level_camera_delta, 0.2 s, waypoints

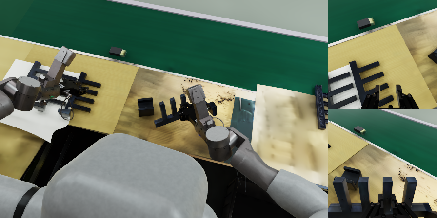R 76 897 471, -33 55 76, 92 1 39, 14. L -304 878 541, 37 75 54, 82 1 -57, 32. Camera 1025, 0 89 45, 100 0 0

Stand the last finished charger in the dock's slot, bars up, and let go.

R496499505502501500486 L500501498501498499501
